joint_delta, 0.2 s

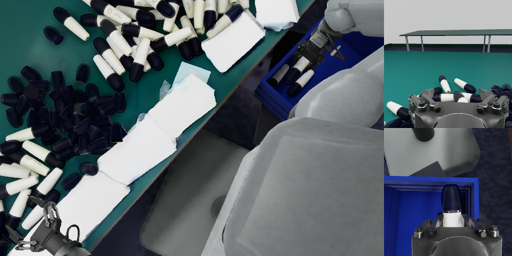R joints 28 -32 -119 89 -4 18 -34, -6 -535 -53, 4 24 -97, 96 -29 -3, 35. L joints 75 -76 -31 -117 -9 28 4, 530 211 217, 95 -15 -27, -16 -99 -1, 89. Camera 154 -13 1210, 7 -15 -99, -91 -41 0

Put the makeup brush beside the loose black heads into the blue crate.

R555510425448486506531466
